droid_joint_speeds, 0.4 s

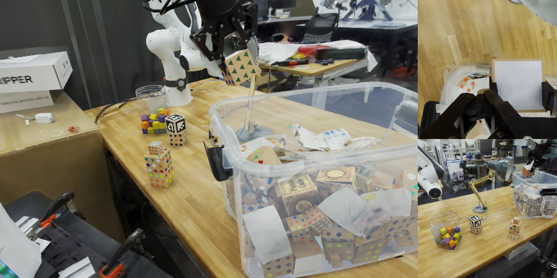R joints -10 -18 -16 -145 7 150 90, 477 -210 376, 41 -3 -91, 76 -54 36, 49. Camera -10 -472 490, 72 51 -48, 54 -84 -7

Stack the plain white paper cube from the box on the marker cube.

[0.03, -0.11, 0.16, -0.13, 0.07, -0.04, 0.21, 0.89]
